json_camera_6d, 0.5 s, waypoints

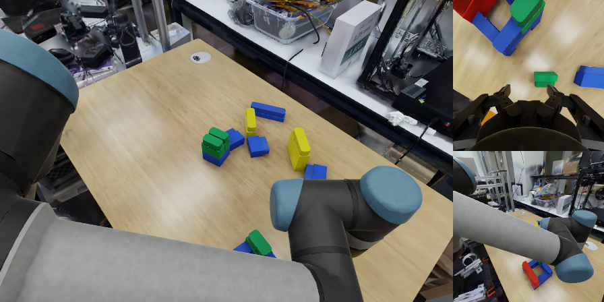R 226 232 582, 1 61 79, 19 -78 60, 85. Camera 671, 0 -61 -79
{"arm": {"position": [0.226, 0.232, 0.582], "rotation": [-0.982, -0.145, 0.121, 0.189, -0.775, 0.603], "gripper": 0.085}}

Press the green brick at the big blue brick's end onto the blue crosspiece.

{"arm": {"position": [0.204, 0.244, 0.605], "rotation": [-0.983, -0.143, 0.118, 0.185, -0.776, 0.603], "gripper": 0.085}}
